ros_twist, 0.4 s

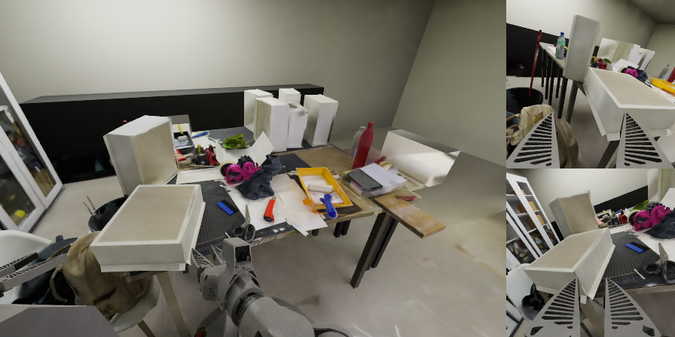R 134 161 113, 75 55 -36, 45 -83 -34, 45. L 114 576 108, 90 -28 -33, -21 -95 24, 114. Base. Camera -235 23 590, 87 1 -50, 1 -100 0

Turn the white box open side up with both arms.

right_twist: {linear: {x: 0.000, y: 0.000, z: 0.000}, angular: {x: 0.00, y: 0.00, z: 0.00}}
right_gripper: {position: 0.044}
left_twist: {linear: {x: 0.000, y: 0.000, z: 0.000}, angular: {x: 0.00, y: 0.00, z: 0.00}}
left_gripper: {position: 0.114}
cmd_vel: {linear: {x: 0.033, y: 0.015}, angular: {z: -0.030}}
